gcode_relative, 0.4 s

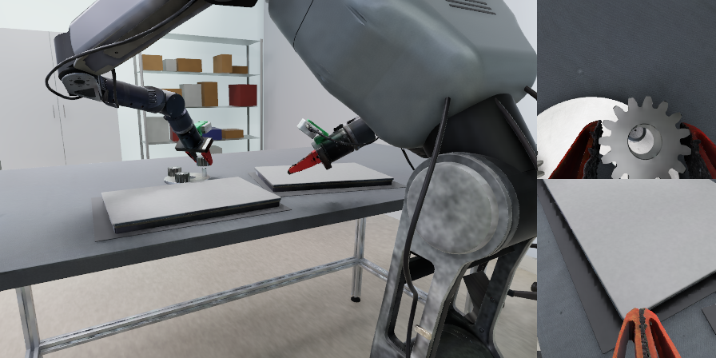R 153 10 88, 44 75 -49, 86 -51 0, 0. L 527 101 55, 39 -51 -77, -79 -61 0, 42. Camera -509 451 254, 85 -48 -23, -49 -87 0

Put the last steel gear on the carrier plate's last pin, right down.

T2 G91 G1 X0.4 Y-1.2 Z-2.7 A0.0 B0.0 C0.0 S28.1
